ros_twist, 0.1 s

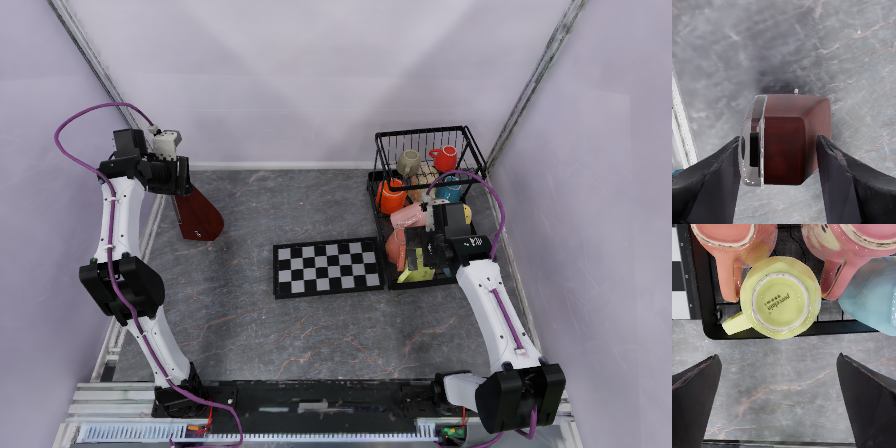R 304 -276 180, 53 1 -85, 10 -99 4, 87. L 507 384 210, 62 -13 -77, -17 -99 3, 53. Camera -94 -40 981, 53 0 -85, 0 -100 0

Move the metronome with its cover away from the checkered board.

right_twist: {linear: {x: 0.000, y: 0.000, z: 0.000}, angular: {x: 0.00, y: 0.00, z: 0.00}}
right_gripper: {position: 0.087}
left_twist: {linear: {x: 0.067, y: 0.090, z: -0.037}, angular: {x: 0.00, y: -0.09, z: 0.11}}
left_gripper: {position: 0.036}
